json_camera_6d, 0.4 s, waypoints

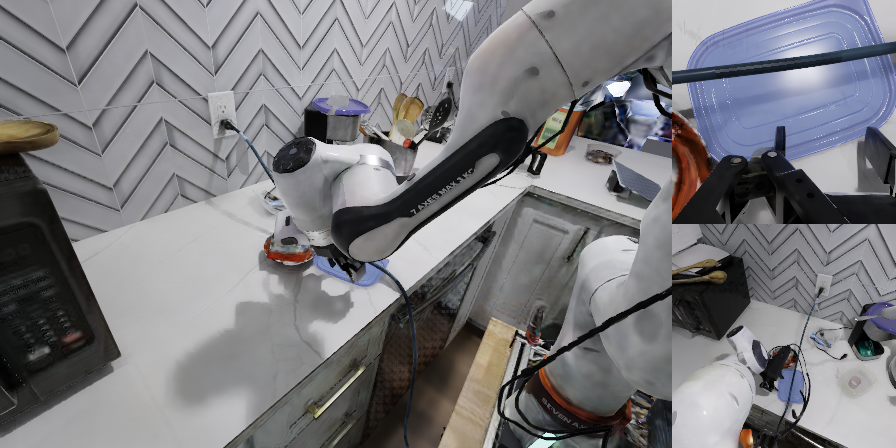R 18 102 716, 23 57 79, 70 47 -54, 60. Camera 504, 7 -84 -55
{"arm": {"position": [0.018, 0.102, 0.716], "rotation": [0.678, -0.673, 0.295, 0.700, 0.468, -0.540], "gripper": 0.060}}

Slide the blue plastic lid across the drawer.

{"arm": {"position": [0.018, 0.106, 0.719], "rotation": [0.431, -0.832, 0.350, 0.881, 0.304, -0.363], "gripper": 0.060}}
